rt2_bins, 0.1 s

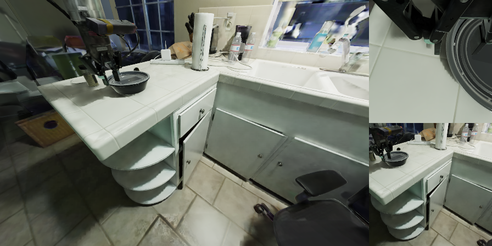R 603 -128 66, -3 0 -100, 92 -39 -3, 44. Camera 160 -410 236, 77 0 -64, 2 -100 2

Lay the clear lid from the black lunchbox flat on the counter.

0 128 128 128 127 128 128 127
